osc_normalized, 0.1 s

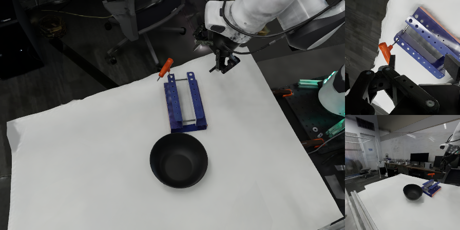R 519 -92 225, 29 -31 -90, -43 80 -41, 76. Camera 745 427 840, -13 -50 -86, -97 25 0

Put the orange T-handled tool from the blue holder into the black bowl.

[0.059, -0.018, -0.027, -0.053, -0.026, 0.045, -0.73]
